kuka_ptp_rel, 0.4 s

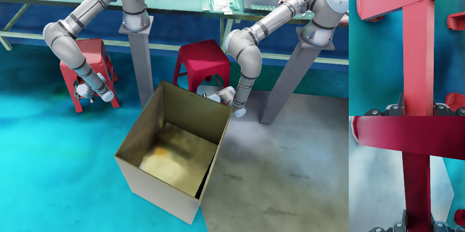R joints 32 -206 -65 -10 57 14, 8 34 140, 55 16 -82, 76 31 57, 26. L joints 44 -203 -81 -2 60 32, -33 892 162, 53 17 -83, 80 22 56, 31. Camera -1091 153 1555, 56 5 -83, 11 -99 1

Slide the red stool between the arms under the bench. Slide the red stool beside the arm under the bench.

R: PTP_REL {A1 0.11, A2 0.04, A3 -0.33, A4 0.15, A5 0.04, A6 0.18}
R: GRIP(0.4)
L: PTP_REL {A1 -0.17, A2 -0.04, A3 -0.01, A4 0.14, A5 -0.05, A6 -0.19}
L: GRIP(0.3)
